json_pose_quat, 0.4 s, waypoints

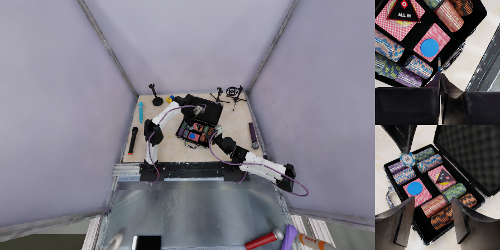R 205 -117 179, 82 54 -19, 55 -84 -1, 55. L 285 7 165, -16 -46 -87, -89 -32 33, 2. Camera -167 5 978, 49 3 -87, -1 -100 -4
{"right": {"position": [0.205, -0.117, 0.179], "rotation": [0.188, -0.739, -0.216, -0.610], "gripper": 0.055}, "left": {"position": [0.285, 0.007, 0.165], "rotation": [0.242, 0.811, -0.529, 0.062], "gripper": 0.002}}

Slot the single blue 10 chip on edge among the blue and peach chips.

{"right": {"position": [0.182, -0.178, 0.155], "rotation": [0.160, -0.792, -0.244, -0.535], "gripper": 0.056}, "left": {"position": [0.290, 0.017, 0.152], "rotation": [0.212, 0.766, -0.604, 0.060], "gripper": 0.000}}
